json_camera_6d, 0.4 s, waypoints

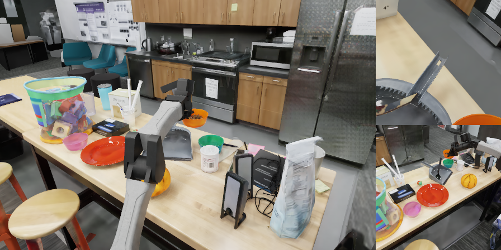R -26 -34 1031, -16 -4 99, 91 -40 13, 6. Camera 612, -3 -90 -44
{"arm": {"position": [-0.026, -0.034, 1.031], "rotation": [-0.384, -0.918, -0.100, 0.909, -0.395, 0.131], "gripper": 0.006}}

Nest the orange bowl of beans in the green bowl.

{"arm": {"position": [0.041, 0.027, 1.085], "rotation": [-0.310, -0.950, -0.025, 0.949, -0.308, -0.069], "gripper": 0.000}}
